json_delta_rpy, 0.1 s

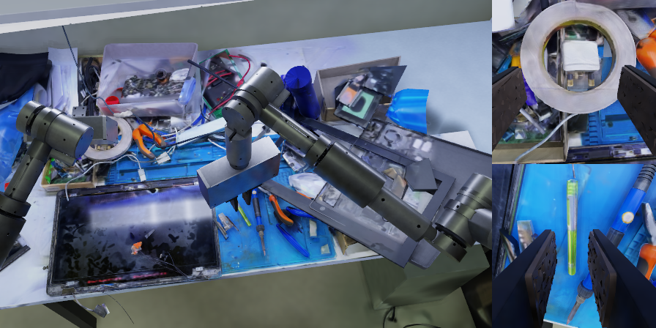R 453 16 46, 0 0 -100, 37 -93 0, 20. L 627 311 83, 46 -5 -89, -10 -100 0, 65. Camera 39 61 912, 50 -7 -86, -14 -99 0

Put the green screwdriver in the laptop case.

{"right": {"position": {"x": 0.0, "y": 0.1, "z": -1.6}, "grip": 0.24}}
